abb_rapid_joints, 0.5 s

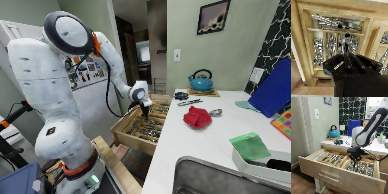R joints -13 6 14 -145 -4 152 71, 465 9 -88, 1 -1 -100, 92 38 1, 9. Camera 42 -438 396, 64 65 -41, 68 -73 -10
MoveAbsJ [-13.3,6.1,14.2,-144.7,-4.0,152.1,71.3], vmax, fine, tool0;
g_MoveTo 8.5;

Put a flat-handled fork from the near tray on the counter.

MoveAbsJ [-15.0,2.7,16.0,-146.3,-0.9,149.4,67.8], vmax, fine, tool0;
g_MoveTo 0.5;
